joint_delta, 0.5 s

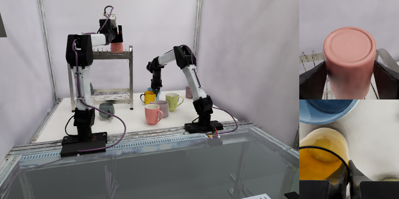R joints 21 123 102 -52 11 37, 434 -151 71, 34 -7 -94, -29 -96 -4, 3. L joints -23 92 95 6 -5 0, 482 114 469, 94 -31 17, -32 -95 0, 70. Camera -824 188 469, 92 -22 -31, -23 -97 0

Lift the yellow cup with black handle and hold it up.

R501499503499504502497 L496504496474496497460
